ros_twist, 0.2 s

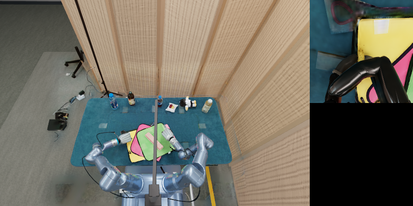R 398 -142 69, -1 0 -100, 74 67 0, 71, tips -33 88 121, -44 146 135, -48 85 91, -60 85 75, -70 83 58. L 396 239 4, 1 0 -100, 28 -96 1, 8, tips 26 98 107, 50 109 129, 49 82 88, 57 80 67, 73 82 57. Camera -132 4 1418, 55 -2 -83, -1 -100 1

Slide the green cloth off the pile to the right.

right_twist: {linear: {x: 0.000, y: 0.000, z: 0.000}, angular: {x: 0.00, y: 0.00, z: 0.00}}
right_gripper: {position: 0.079}
right_thumb: {thumb_x: 0.000, thumb_y: 0.000, thumb_z: 0.000}
right_index: {index_x: 0.000, index_y: 0.000, index_z: 0.000}
right_middle: {middle_x: 0.000, middle_y: 0.000, middle_z: 0.000}
right_ring: {ring_x: 0.000, ring_y: 0.000, ring_z: 0.000}
right_little: {little_x: 0.000, little_y: 0.000, little_z: 0.000}
left_twist: {linear: {x: 0.002, y: -0.001, z: -0.003}, angular: {x: 0.00, y: 0.00, z: 0.00}}
left_gripper: {position: 0.000}
left_thumb: {thumb_x: 0.000, thumb_y: 0.000, thumb_z: 0.000}
left_index: {index_x: 0.000, index_y: 0.000, index_z: 0.000}
left_middle: {middle_x: 0.000, middle_y: 0.000, middle_z: 0.000}
left_ring: {ring_x: 0.000, ring_y: 0.000, ring_z: 0.000}
left_little: {little_x: 0.000, little_y: 0.000, little_z: 0.000}
